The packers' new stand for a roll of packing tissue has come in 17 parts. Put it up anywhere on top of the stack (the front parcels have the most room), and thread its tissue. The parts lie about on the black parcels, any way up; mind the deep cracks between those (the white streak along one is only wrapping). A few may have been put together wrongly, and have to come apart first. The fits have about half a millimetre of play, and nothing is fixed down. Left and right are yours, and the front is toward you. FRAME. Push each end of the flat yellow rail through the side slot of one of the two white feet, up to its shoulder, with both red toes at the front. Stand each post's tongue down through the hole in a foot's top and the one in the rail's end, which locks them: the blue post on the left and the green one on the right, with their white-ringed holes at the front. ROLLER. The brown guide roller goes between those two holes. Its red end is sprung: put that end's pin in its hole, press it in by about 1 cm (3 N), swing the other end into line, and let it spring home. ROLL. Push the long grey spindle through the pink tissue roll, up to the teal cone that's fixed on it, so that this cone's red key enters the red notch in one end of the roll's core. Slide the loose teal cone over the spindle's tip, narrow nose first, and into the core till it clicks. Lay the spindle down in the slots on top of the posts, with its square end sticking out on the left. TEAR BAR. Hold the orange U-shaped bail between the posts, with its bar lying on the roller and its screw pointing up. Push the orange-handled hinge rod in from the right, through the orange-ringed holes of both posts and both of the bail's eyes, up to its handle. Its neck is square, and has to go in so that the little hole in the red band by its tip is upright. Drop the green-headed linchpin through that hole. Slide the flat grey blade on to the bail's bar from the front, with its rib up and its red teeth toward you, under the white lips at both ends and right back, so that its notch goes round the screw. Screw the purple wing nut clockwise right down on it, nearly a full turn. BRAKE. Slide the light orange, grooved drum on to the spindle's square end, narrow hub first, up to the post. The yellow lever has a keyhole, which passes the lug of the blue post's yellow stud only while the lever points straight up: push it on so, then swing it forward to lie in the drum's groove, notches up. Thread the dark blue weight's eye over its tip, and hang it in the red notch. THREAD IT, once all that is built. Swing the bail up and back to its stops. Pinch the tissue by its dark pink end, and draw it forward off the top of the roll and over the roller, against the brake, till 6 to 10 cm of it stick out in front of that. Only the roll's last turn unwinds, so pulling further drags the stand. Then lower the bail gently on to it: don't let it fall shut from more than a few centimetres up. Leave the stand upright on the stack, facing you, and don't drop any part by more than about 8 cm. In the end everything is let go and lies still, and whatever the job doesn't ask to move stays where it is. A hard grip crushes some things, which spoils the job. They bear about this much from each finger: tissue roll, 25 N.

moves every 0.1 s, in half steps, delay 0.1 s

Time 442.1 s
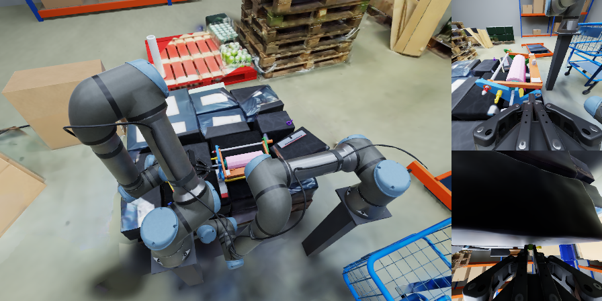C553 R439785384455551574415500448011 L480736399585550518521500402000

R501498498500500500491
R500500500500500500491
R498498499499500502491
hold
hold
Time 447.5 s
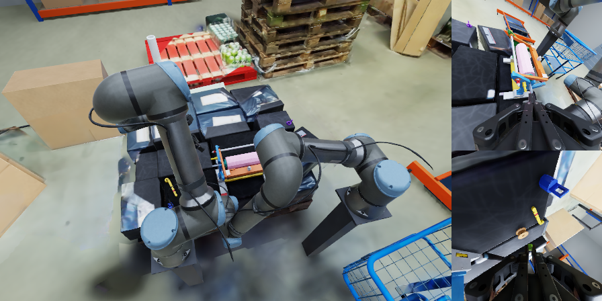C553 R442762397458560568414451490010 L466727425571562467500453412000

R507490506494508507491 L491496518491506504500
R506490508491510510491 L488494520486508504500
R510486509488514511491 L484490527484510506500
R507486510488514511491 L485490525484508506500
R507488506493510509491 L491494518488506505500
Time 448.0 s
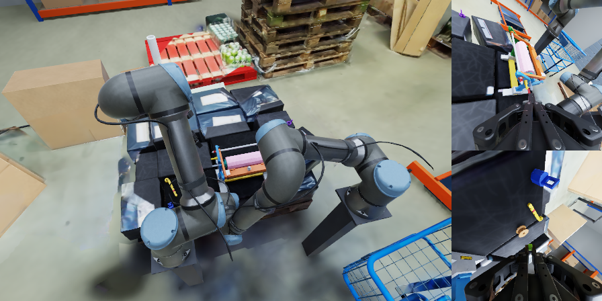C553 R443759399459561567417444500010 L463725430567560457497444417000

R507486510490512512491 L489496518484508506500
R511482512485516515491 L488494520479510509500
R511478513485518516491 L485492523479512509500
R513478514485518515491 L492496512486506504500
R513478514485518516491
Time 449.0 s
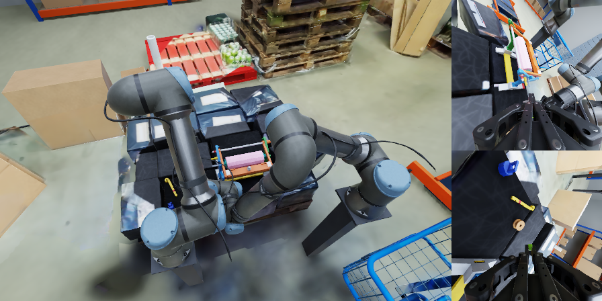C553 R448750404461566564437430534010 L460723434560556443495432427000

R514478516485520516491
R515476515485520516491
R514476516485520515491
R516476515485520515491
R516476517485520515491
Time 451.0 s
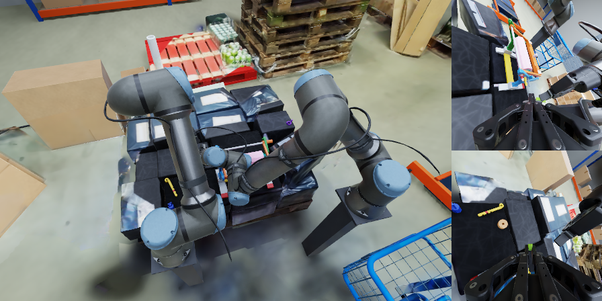C553 R461729418468576556512444582010 L460723434560556443495432427000

R516486515488524513491
R518484516485526515491
R515484513488524513491
R517486513486522513491
R519488514486526513491
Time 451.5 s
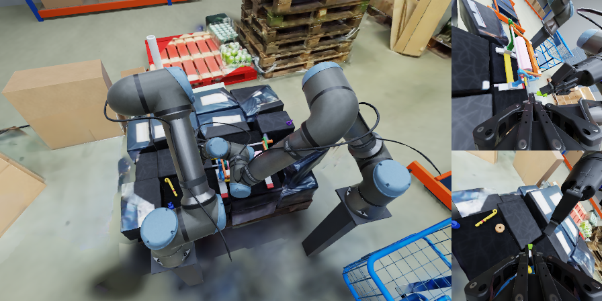C553 R465725421470579554533456583010 L460723434560556443495432427000

R517490513488522511491
R517490513488524511491
R519490514486528513491
R524488517480536517491
R522490517483534516491
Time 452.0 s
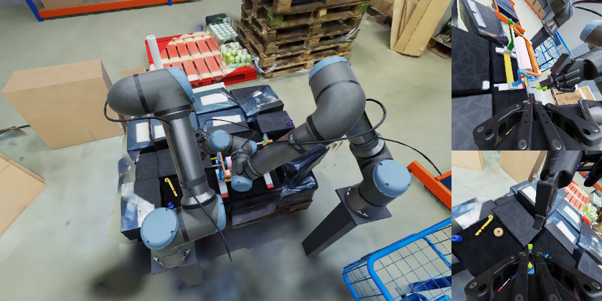C553 R469722424473582551554470578010 L460723434560556443495432427000

R516494511488522511491
R514496510489522509491
R516500509488524511491
R516500511488524511491
R514500508489522509491
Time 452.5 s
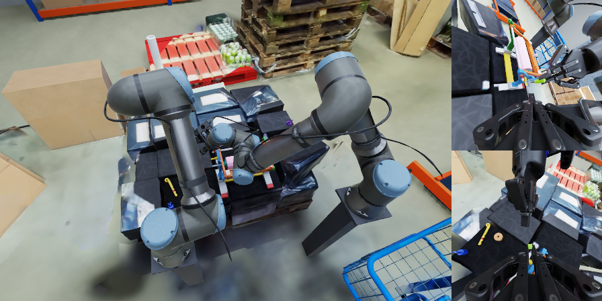C553 R473721427475584547572484567009 L460723434560556443495432427000

R512500508489522509491
R514502508489524509491
R509502505494516507491
R509504505495514505491
R509504505493514504491
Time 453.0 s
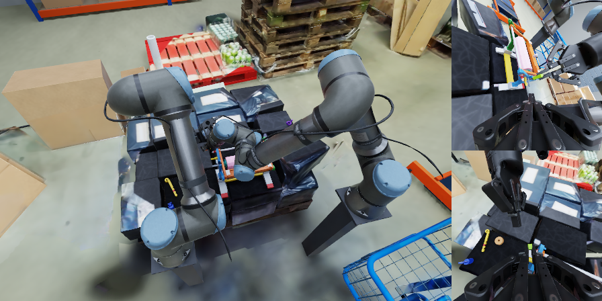C553 R475721428476586545583494556009 L460723434560556443495432427000

R511504505492518506491
R511504505492516506491
R507502504495512505491
R505504504497506503491
R504506501
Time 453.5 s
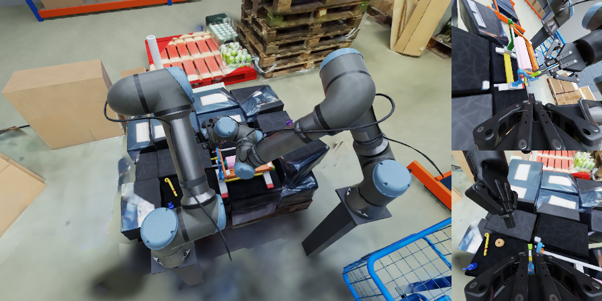C553 R477722429477587543588500547009 L460723434560556443495432427000

R506508502
R506508502
R506508502
R504508501
R506510502
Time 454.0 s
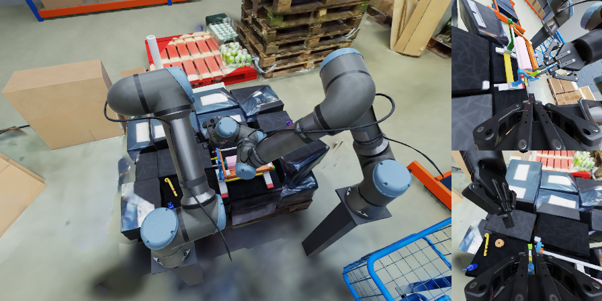C553 R478722429477587543589501546009 L460723434560556443495432427000

R505510504
R506510502
R504510501
R504510501
R504510501
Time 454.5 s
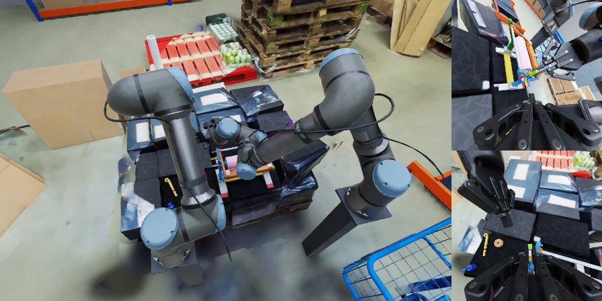C553 R479723429477587543589501546009 L460723434560556443495432427000

R506510502
R506510502
R504508501
R502506501
R502506501
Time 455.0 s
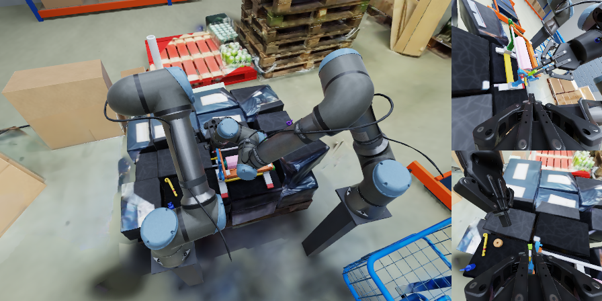C553 R479724430477587543589501546009 L460723434560556443495432427000

R502506501
R502504501
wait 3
L499504498502498501500
L495514495505494497500
L491526487509486496500
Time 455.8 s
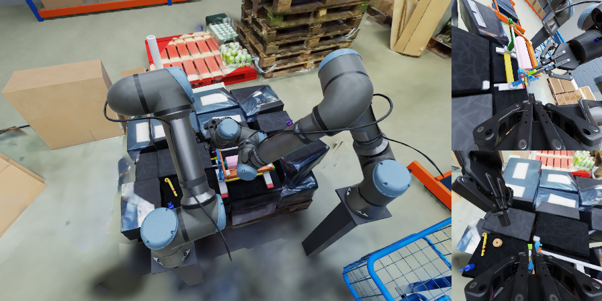C553 R480725430477587543589500546009 L460724434561557444495433426000

L485536481514478494500
L483544472521472493500
L482546468523468492500
L486544463526466491500
L489538457527466491500
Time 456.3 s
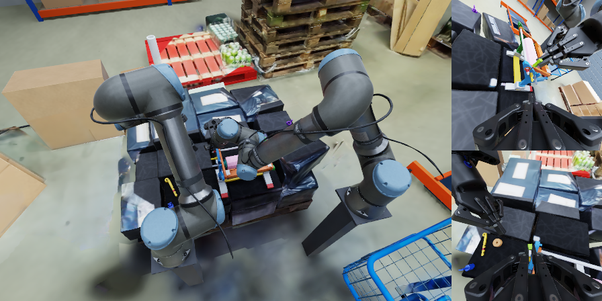C553 R480725430477587543589500546009 L456733428573559465507443418000

L494530455529466494500
L498520456528466496500
L502510457526468495500
L507502462524472495500
L509496467521476498500
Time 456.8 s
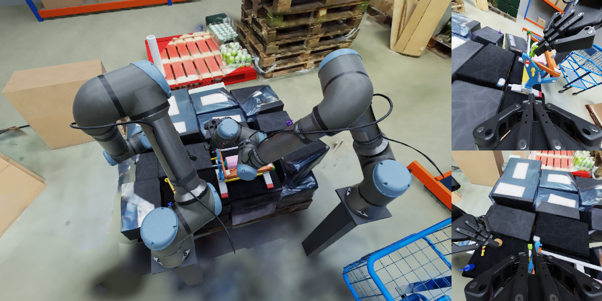C553 R480725430477587543589500546009 L456739418581559499527461412000

L507494477517482499500
L504494485511488499500
L502496494504496499500
hold
hold
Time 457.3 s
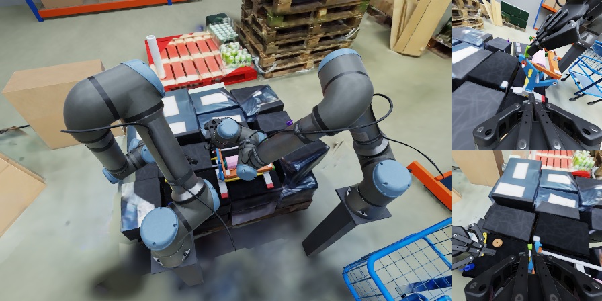C553 R480725430477587543589500546009 L457738414581557513537469412000

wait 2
R500502500502500501491
R502504501504500501491
R502504499506500502491
R501504498507500504491
R501504498507500504491
R501504498507500504491
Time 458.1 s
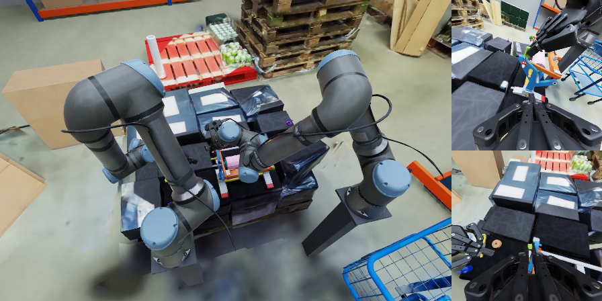C553 R480726430476585546589500546009 L457738414581558513536469412000

R501504498506500502491
R501504496506502502491
R502504499506502502491
R501502496505500504491
R501502498
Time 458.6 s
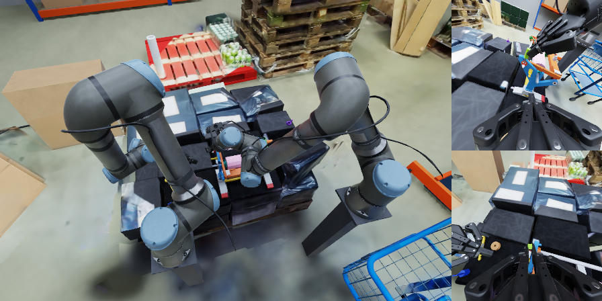C553 R480727430474582551589500546009 L457738414581558513536469412000

hold
hold
hold
hold
R499498498
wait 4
R499502502
R500504500
R500508500
R500508500
R502508501
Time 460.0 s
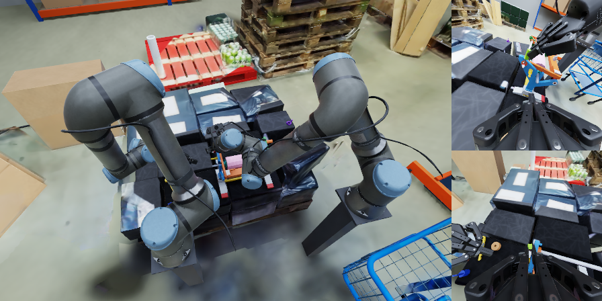C553 R480727429473582551589500546009 L457738414581558513536469412000

R502508501
R501508502500502500491
R499508502
R499506502
R500506500
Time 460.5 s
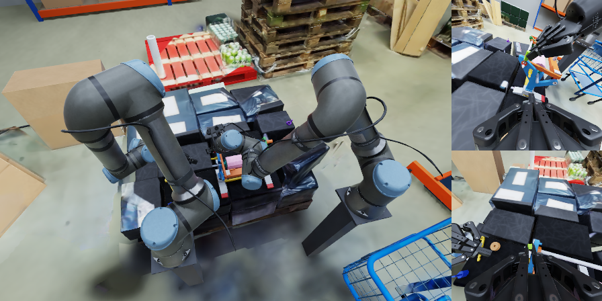C553 R481729429474582551589500546009 L457738414581558513536469412000

R500508500
R500506500
R500508500
R500506500
R500508500
